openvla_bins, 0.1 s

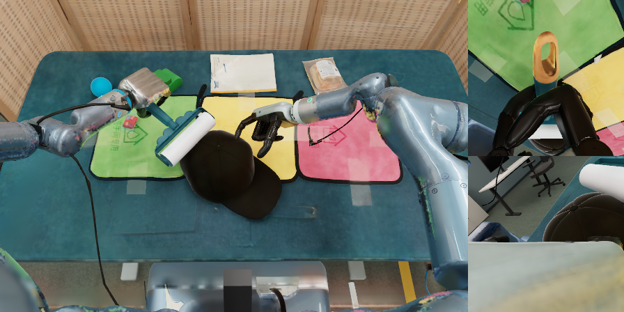R 38 -24 831, -69 71 -10, -51 -39 77, 96, tips -18 78 133, -24 158 136, -35 86 99, -47 84 79, -64 80 72. L -206 -121 880, 17 57 81, 63 -69 35, 25, tips 26 95 108, 50 122 128, 46 83 83, 57 81 65, 70 83 52. Camera 844, 0 -50 -87

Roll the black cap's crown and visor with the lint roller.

128 128 128 128 128 127 253 128 128 128 128 128 128 128 128 128 128 128 128 128 128 128 124 129 131 127 128 129 51 128 128 128 128 128 128 128 128 128 128 128 128 128 128 128
